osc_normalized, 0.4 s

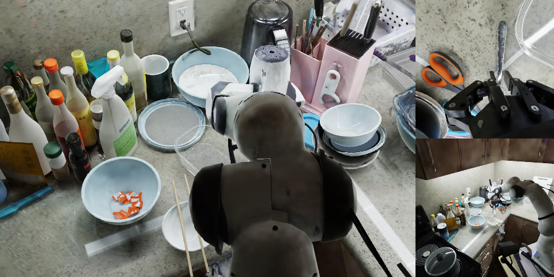R 738 61 23, 4 -3 -100, 22 98 -2, 24. Camera -60 75 1017, 63 10 -77, 16 -99 0

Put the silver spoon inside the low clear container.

[-0.002, -0.002, -0.004, -0.002, -0.002, 0.003, 0.46]
